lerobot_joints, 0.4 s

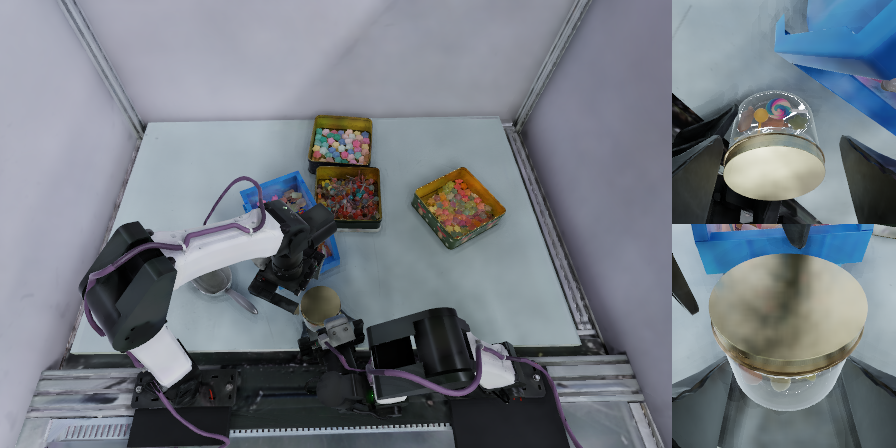R joints 96 127 33 73 78 20, 133 30 23, 95 29 -8, 29 -96 1, 80. L joints -49 97 65 -61 -6 -112, 178 74 75, 4 9 -100, 89 -46 -1, 84. Camera -142 16 859, 53 -2 -85, -3 -100 1
{"right_j1.pos": 95.7, "right_j2.pos": 127.3, "right_j3.pos": 32.6, "right_j4.pos": 73.4, "right_j5.pos": 77.6, "right_j6.pos": 20.0, "right_grip.pos": 95, "left_j1.pos": -48.7, "left_j2.pos": 97.0, "left_j3.pos": 64.9, "left_j4.pos": -61.5, "left_j5.pos": -5.8, "left_j6.pos": -111.9, "left_grip.pos": 99}

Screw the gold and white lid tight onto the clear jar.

{"right_j1.pos": 95.7, "right_j2.pos": 127.3, "right_j3.pos": 32.6, "right_j4.pos": 73.4, "right_j5.pos": 77.6, "right_j6.pos": 20.0, "right_grip.pos": 47, "left_j1.pos": -49.1, "left_j2.pos": 95.6, "left_j3.pos": 63.7, "left_j4.pos": -61.6, "left_j5.pos": -5.7, "left_j6.pos": -113.0, "left_grip.pos": 100}
